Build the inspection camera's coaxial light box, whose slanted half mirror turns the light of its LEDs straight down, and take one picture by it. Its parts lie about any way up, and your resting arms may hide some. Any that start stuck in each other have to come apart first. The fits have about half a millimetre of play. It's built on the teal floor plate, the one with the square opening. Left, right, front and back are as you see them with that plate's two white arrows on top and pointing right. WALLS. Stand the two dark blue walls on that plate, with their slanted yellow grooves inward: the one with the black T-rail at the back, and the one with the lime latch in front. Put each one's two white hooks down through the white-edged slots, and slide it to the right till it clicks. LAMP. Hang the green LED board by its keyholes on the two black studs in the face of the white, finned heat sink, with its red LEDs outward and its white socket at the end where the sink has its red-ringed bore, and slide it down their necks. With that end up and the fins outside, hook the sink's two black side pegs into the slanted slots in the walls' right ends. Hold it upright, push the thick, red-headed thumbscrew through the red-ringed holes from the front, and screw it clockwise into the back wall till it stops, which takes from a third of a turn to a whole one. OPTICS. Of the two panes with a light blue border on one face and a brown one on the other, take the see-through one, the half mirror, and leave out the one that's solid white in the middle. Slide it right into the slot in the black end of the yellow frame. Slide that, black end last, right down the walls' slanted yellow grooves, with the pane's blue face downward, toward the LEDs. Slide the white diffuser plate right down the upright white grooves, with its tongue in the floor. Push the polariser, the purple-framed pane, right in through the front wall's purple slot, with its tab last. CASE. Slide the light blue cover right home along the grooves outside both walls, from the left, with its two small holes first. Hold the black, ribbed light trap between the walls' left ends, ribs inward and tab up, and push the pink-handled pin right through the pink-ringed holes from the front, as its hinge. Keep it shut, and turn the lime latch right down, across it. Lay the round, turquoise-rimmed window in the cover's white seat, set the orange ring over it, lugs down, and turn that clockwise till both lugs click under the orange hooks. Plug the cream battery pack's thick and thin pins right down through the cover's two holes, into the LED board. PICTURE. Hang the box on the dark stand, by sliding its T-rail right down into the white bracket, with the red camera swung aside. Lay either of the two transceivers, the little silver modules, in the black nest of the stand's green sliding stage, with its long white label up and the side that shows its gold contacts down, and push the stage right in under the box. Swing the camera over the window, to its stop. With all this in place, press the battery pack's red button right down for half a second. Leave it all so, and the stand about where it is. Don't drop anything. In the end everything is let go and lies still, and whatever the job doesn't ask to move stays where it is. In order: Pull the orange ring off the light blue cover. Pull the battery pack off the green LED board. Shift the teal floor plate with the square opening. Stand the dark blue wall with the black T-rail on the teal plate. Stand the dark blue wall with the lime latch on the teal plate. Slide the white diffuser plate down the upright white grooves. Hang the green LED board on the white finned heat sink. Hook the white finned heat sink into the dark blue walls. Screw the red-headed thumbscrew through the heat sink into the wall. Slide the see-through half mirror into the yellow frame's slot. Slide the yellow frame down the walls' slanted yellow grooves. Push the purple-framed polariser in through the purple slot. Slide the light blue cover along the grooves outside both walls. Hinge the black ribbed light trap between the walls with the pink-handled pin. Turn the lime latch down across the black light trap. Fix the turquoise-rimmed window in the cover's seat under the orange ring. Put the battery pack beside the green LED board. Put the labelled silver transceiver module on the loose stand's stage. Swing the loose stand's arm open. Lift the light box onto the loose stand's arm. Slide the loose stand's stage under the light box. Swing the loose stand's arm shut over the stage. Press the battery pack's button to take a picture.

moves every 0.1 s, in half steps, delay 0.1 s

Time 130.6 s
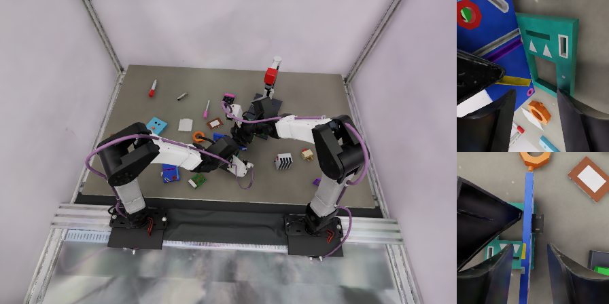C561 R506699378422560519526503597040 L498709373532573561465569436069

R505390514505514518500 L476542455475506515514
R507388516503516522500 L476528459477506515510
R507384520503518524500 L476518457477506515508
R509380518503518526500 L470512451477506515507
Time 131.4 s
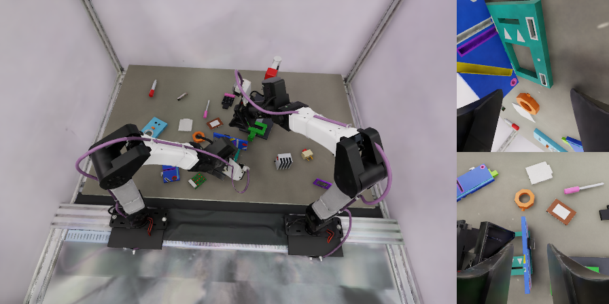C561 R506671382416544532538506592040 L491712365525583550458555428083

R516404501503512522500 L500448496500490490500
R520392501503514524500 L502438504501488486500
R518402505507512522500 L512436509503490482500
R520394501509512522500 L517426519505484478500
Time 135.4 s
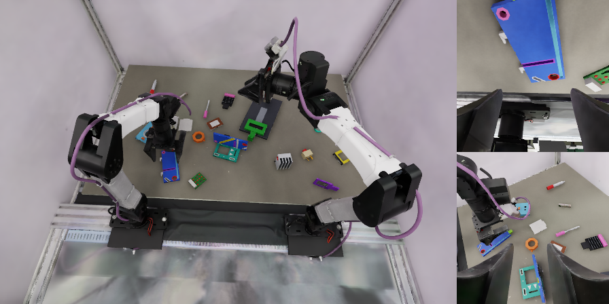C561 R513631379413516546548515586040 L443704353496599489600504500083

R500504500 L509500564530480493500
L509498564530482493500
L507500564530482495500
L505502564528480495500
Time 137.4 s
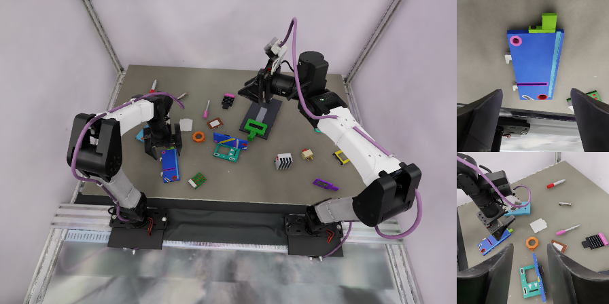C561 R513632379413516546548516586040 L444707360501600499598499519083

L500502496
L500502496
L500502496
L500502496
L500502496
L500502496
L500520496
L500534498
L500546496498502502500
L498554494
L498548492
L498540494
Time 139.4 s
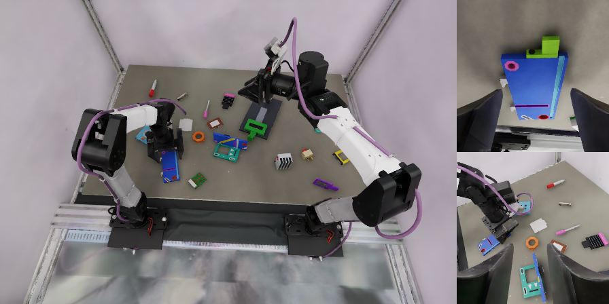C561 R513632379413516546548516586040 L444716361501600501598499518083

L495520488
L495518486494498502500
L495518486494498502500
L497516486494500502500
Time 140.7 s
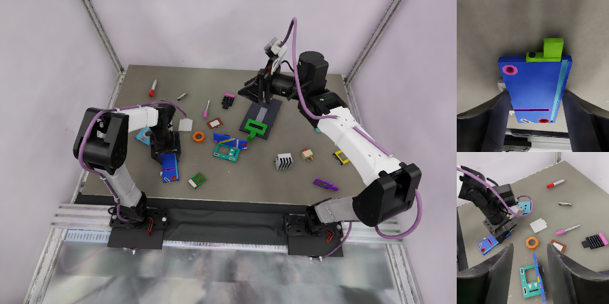C561 R512632380413517546549516586040 L443718360500600499598500518062

L498502498500498500488
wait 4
R476514511 L500486498
R451530522 L502470498
R445534527 L502464500
R457524518 L511448512510496500490
R480502509 L519432525518494497490
R496486502504502506500 L534414542532490494490
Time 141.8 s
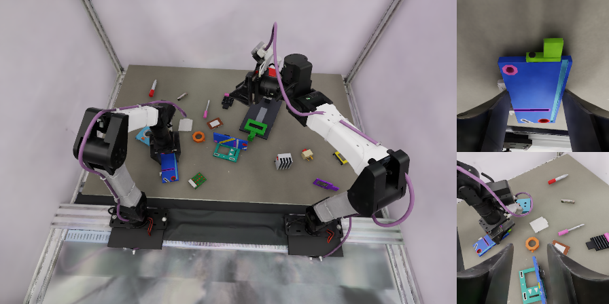C561 R506638383413519546549516586040 L443716360499600499598501518062

R496486498504500506500 L549402554542488490490
R496488496502500506500 L542416546536488490490
R496490496 L544416542537486488490
R496492496 L544414542537484486490
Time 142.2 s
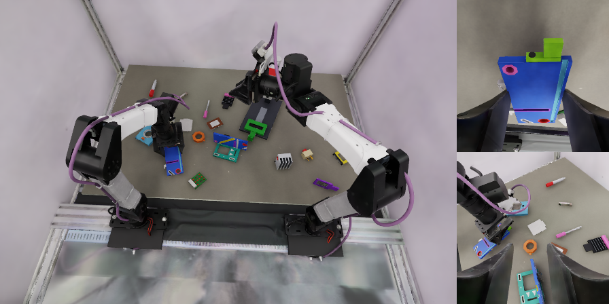C561 R506637383413517547549516586040 L449707365502599514598495520062

R498496494 L542418540535484486490
R498498494 L548404548541484480490
R500500494 L552396552545482478490
R500498496 L548402548543484478490
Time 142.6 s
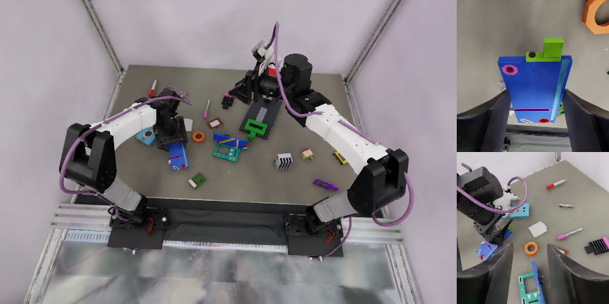C561 R506637383413516546549517586040 L454700368505597526597488523062

R502496496 L552392546545484474490
R502494498 L554384543547484472490
R502496498 L548390542543484472490
L554382542545486468490
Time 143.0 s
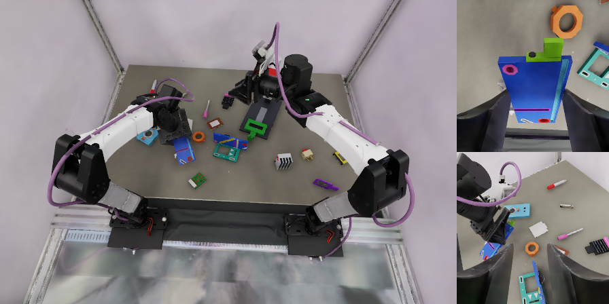C561 R506636383413516546549516586040 L460690370511591540594478525062

L554376543546484466490
L550388540543486468490
L558384547544486462490
L563384559548486458490
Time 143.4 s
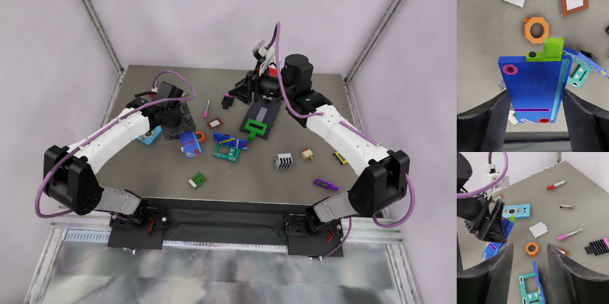C561 R506636383413516546549516586040 L466681372518584552591466525062

L571384569552486452490
L578382574556486447490
L579378572555488443490
L575380567553488441490
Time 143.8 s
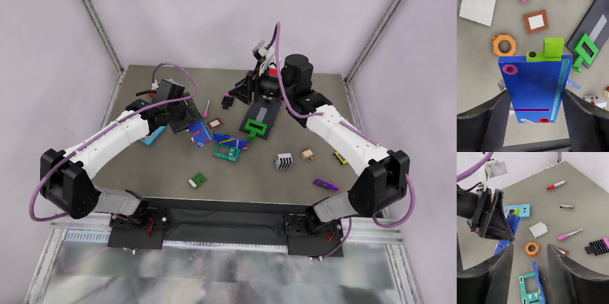C561 R506636383413516546549516586040 L474673380527570566582448521062

L573374559551490440490
L570366551551492440490
L554380538542494450490
L547378530540496450490
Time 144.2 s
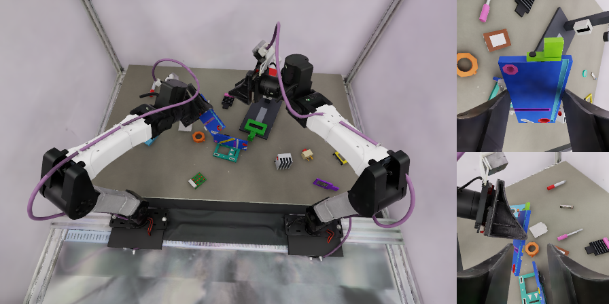C561 R506636383413516546549516586040 L483666386537553576570430515062

L539382524538496452490
L539386520538496454490
L531396513532498460490
L527394511530498463490
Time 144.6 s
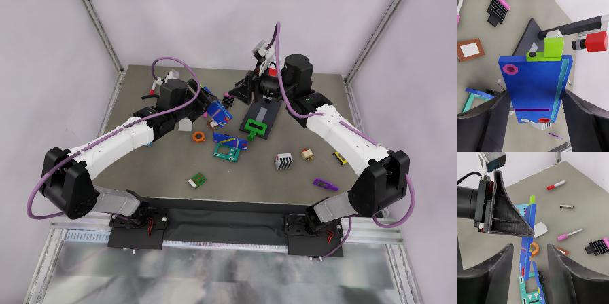C561 R506636383413516546549516586040 L488660389542542581561421509062

L520396509528498465490
L520400505528500467490
L518406501527500469490
L516408499527500469490
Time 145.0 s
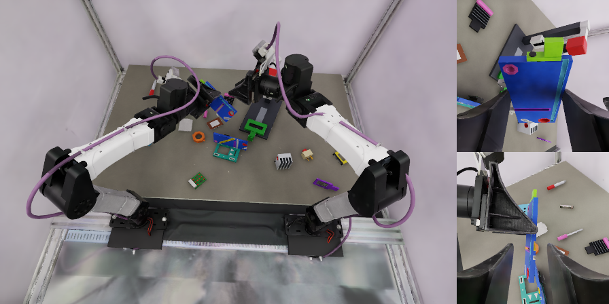C561 R506636383413516546549516586040 L490656390544534583555417505062

L516408499525500469490
L514406499525500469490
L512408497525500471490
L510414498523500475490
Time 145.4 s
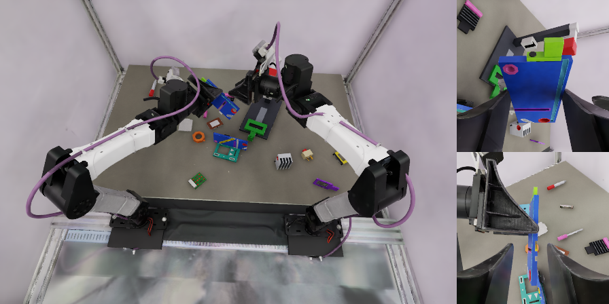C561 R506636383413516546549516586040 L492653390545529584550413503062

L508422496521502477490
L506424496519502479490
L504426496517502479490
L504428496517502481490
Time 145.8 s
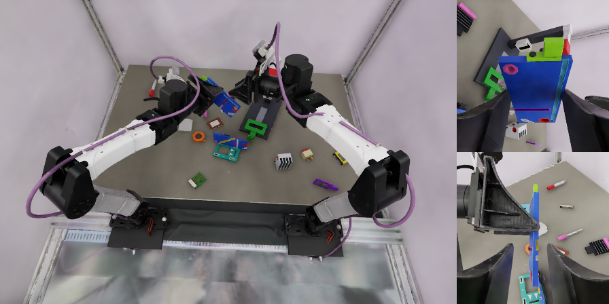C561 R506636383413516546549516586040 L492652391546527585548412501062

L504434496515502483490
L504446496513502487490
L504466498508502492490
L506484500
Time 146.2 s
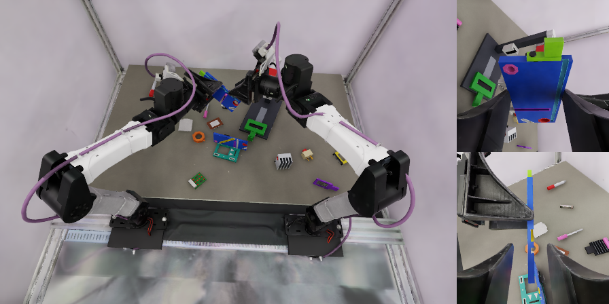C561 R506636383413516546549516586040 L492644390547517587542409495062

L504496500
L504498500
hold
hold
hold
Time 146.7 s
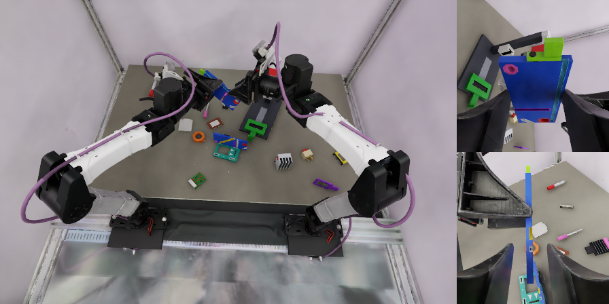C561 R506636383413516546549516586040 L493643390548516586541409495062

L500504502
L500508502
L500510502
L500510502
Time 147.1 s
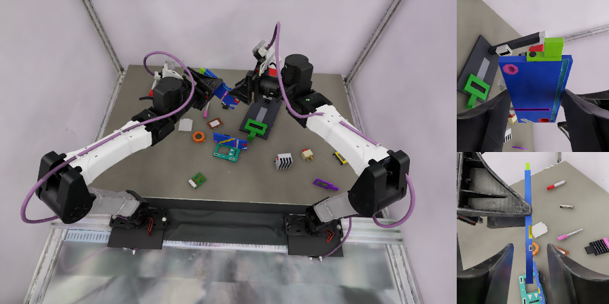C561 R506636383413516546549516586040 L493643390548516586541409494062

R490502504500498500500 L500510502
R480506507 L500508502
R471508511502496500500 L500508502
R465504512504494500500 L500508502
R470492509506496502500 L500508502
R475480511510498504500 L500506500
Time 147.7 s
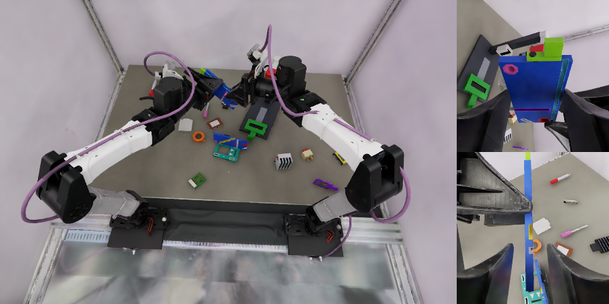C561 R502642383412521544547520586040 L493643390548517586541409495062

R479468513514500505500
R477466513514498505500
R475470515514498505500
R475470517512500505500
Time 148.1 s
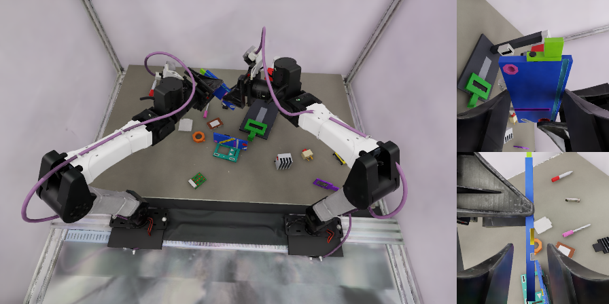C561 R501644384412521543547519586040 L493644390548517586541409495062

R477468515514500505500
R481462513514500507500
R486458511514500507500
R488456509514500507500
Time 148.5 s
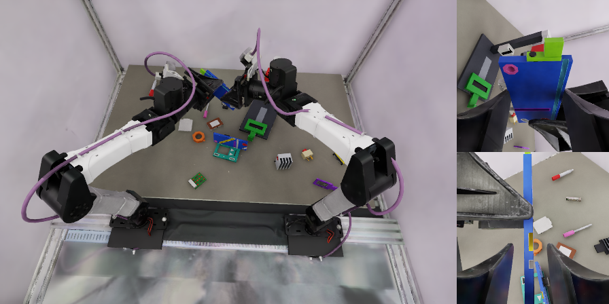C561 R499645385412521544547519586040 L493644390548517586541409495062

R488458509514500507500
R488458509512500505500
R490462506512498505500
R494474504508500504500
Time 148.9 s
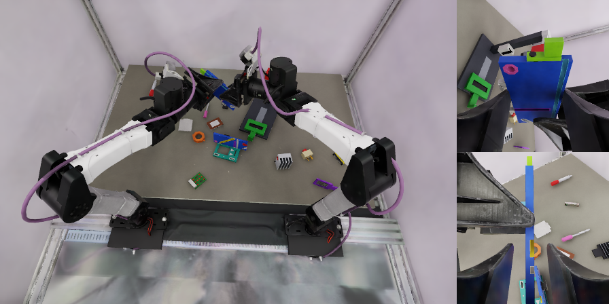C561 R498641386412517544547517587040 L493644390548517586541409495062

R498492502
hold
R500506498
R500506498
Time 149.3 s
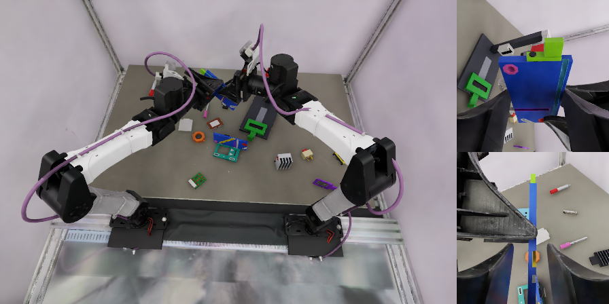C561 R498639386412515544546515587040 L493644390548517586541409495062

R500506498
R500506500
R502506500
R502506500
R502506500
R502506500
R502506500
R502512500
R504516500
R504518502
R504518500
R504516502
R504514502
R504512502
R504512502
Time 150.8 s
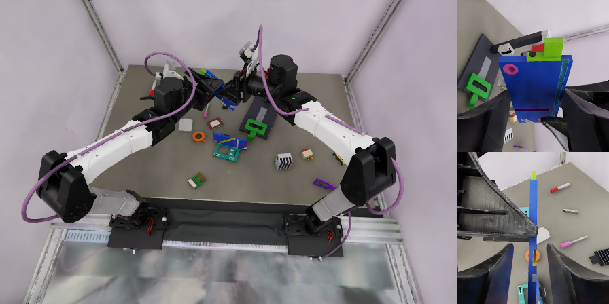C561 R498640386412516544546515587040 L493644390548517586541409495062

R504510502
R502504502
hold
hold
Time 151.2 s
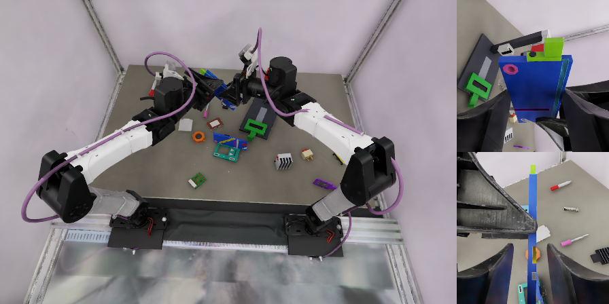C561 R498641386412516544546515587040 L493644390548517586541409495062

hold
hold
hold
R502502500500500500460
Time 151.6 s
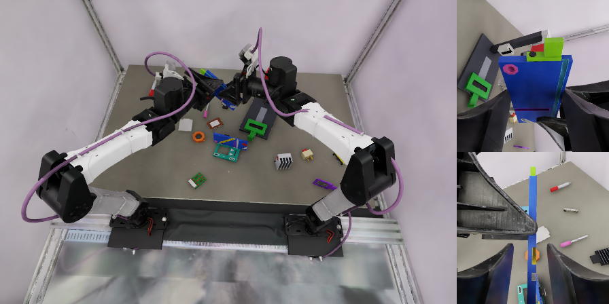C561 R498641386412516544546515587040 L493644390548517586541409495062

R502502500500500500460
R500502500500500500473
R500498498500498500493
R500500498500498500493
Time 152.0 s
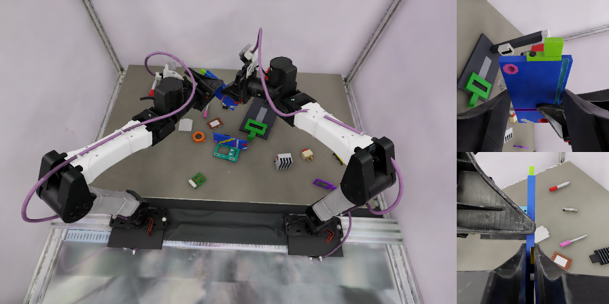C561 R498641386412516545547515587008 L493644390548517586541409495062

R500500498500498500493
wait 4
L498500500502500500514
L500500500502500500514
L500500500500500500512
L496504502
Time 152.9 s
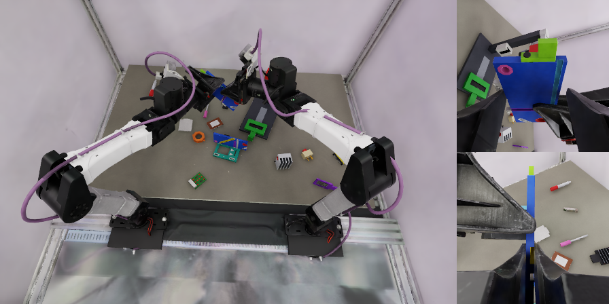C561 R498642386412516544546515587008 L493643390549516586541409494074

R500496500 L496504502
L496504502
L496504502
R500496500 L488502495
L481498487
L479496481
R502496504 L481500485
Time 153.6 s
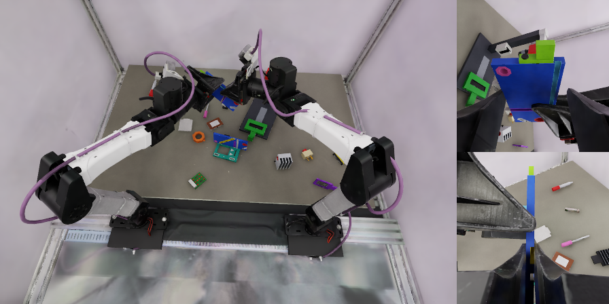C561 R497642385411516542544515588008 L492642389549517586541409495074

R504498506 L481500487
R504498508 L482502491
R504498508 L479502489
R504498506 L477500487
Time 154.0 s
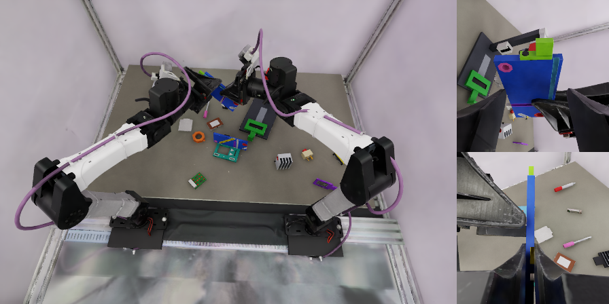C561 R497642385411516542544515588008 L490640387548515586540409494074

R502498504 L479510487
R500496502 L486522493496500504500
R500496500 L490530496494500506500
R498494500 L494534500492500506500
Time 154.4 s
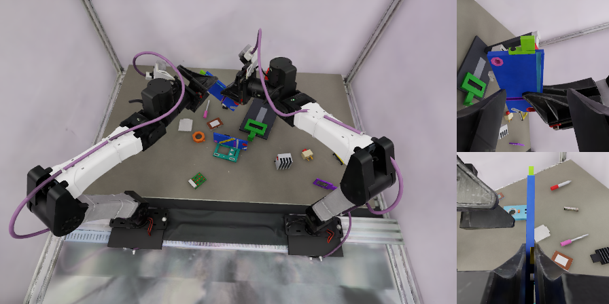C561 R498642386412516544546515587008 L488638385548513587539408492074

R498494500 L494530502492500506500
R500494500 L494528502494500506500
R498494500 L494528502494500506500
R498494500 L496526502494500504500
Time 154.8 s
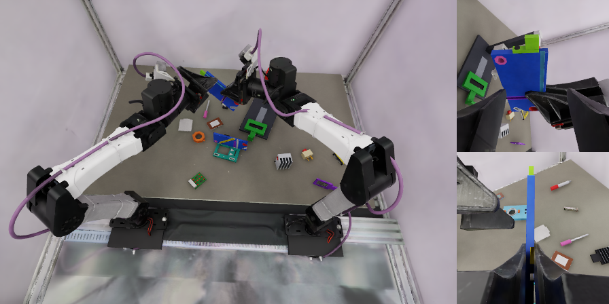C561 R498642386412516544546515587008 L488639385548514587539408493074

R498496500 L498520500496502504500
R500494500 L500510500
R500496500 L502504500
hold
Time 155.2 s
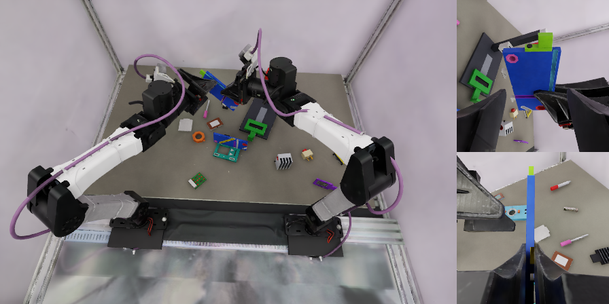C561 R498642386412516544546515587008 L487641385548516586541409495074

hold
hold
hold
R490528496500498498493 L502508500498506510460
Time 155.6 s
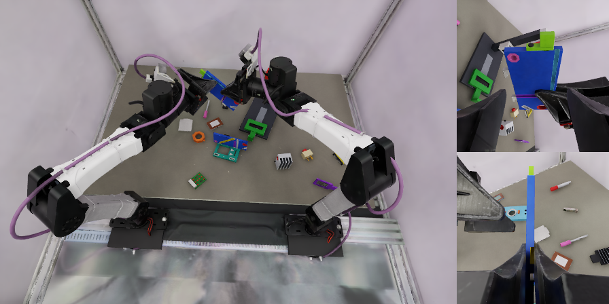C561 R498641386412516544546515587008 L487641385548516586541409494074

R480556493500496494493 L504514500499512520460
R476574491500496492493 L504516500497514526460
R489598482497496488493 L504512500499518528463
R501610470499494484493 L506504500501522530468
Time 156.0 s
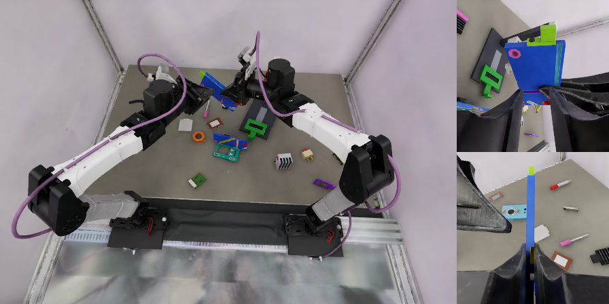C561 R497647386412518543546515588008 L488646385551524583550414494016

R510602463501494484493 L504502498501522528485
R518592457505492482493 L506506498501524530500
R522580451507490482493 L508510496501526530500
R524568449509488484493 L506510496501526530500
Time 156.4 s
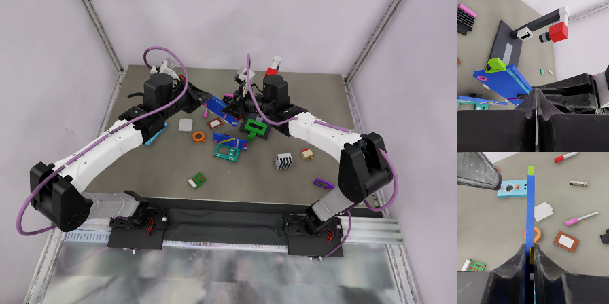C561 R499664381413529540545515588008 L488648384555531577561421488000

R521566443511484483493 L506512496501526528500
R517568441509482482493 L506510496501528528500
R513570441509482482493 L506510496501528526500
R505578440507480480493 L506510496501530526500
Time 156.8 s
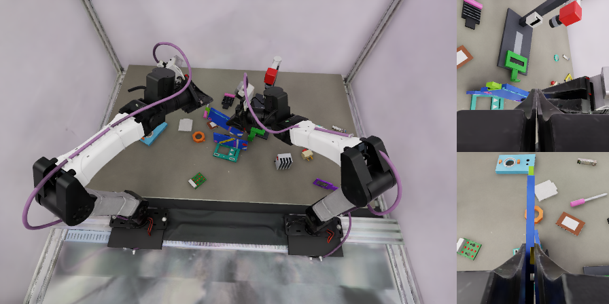C561 R503674376414535536542510590008 L488651384560540570569430481000

R499584434505478476493 L506512494501532526500
R493580436505478478493 L506512494501530524500
R489588440503478476493 L506514494501534524500
R489604442499478472493 L506516494501536524500
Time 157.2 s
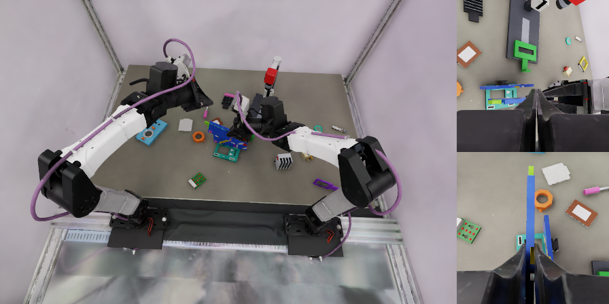C561 R501682369414541529534504594008 L488655383563548561574439471000

R492602450497482472493 L506512494501532520500
R498604462497486476493 L508518494503538520500
R507596476497490480493 L510524490503542520500
R509574484497494486493 L510528492503550520500
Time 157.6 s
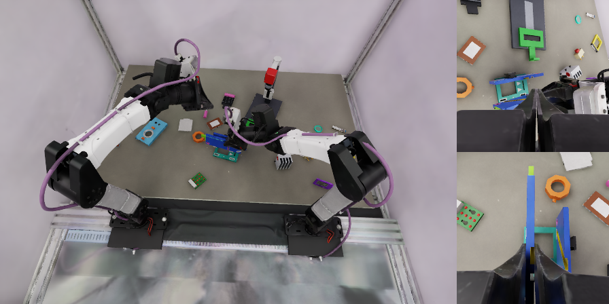C561 R499693365416549523527502596008 L489659383567556550575447459000

R507550486500496492493 L512534491501552520500
R505528486502498496493 L514536491501556518500
R505518486 L513538487503558514500
R505518486 L513542485502560510500
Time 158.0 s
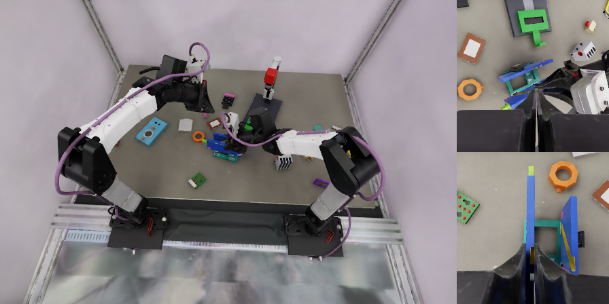C561 R499697366417551522526502596008 L490666383570563533568455442000

R507522484 L513544485502560506500
R507518484 L517546487502562500500
R502510490 L520546489502562496500
R498498496 L521550487503562488500
